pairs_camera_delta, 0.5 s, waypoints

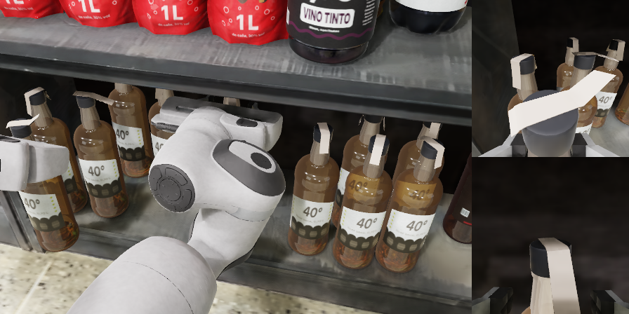R -9 -92 868, 26 -47 84, 96 18 -20, 63. L -327 -18 767, 22 -14 97, 97 17 -20, 29. Camera 719, 0 -76 -65

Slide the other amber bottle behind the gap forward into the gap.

R: position x=+1 y=-3 z=+5 rotation rx=+0.1 ry=-0.7 rz=-0.6 grip=-63 | L: position x=+0 y=+0 z=+0 grip=-29
